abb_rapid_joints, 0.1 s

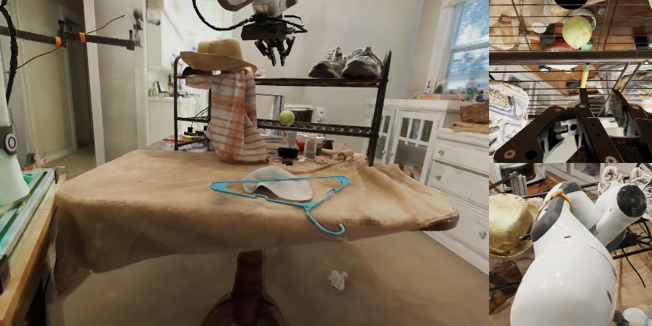R joints 16 18 -5 -99 42 152 -58, 767 189 371, 56 43 -71, -61 80 0, 29. Camera 225 -654 241, 44 86 -24, 89 -44 6
MoveAbsJ [15.8,17.7,-4.6,-99.0,42.2,152.2,-57.7], vmax, fine, tool0;
g_MoveTo 29.3;

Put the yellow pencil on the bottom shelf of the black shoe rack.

MoveAbsJ [15.2,18.3,-3.9,-98.0,43.6,152.5,-59.5], vmax, fine, tool0;
g_MoveTo 30.4;
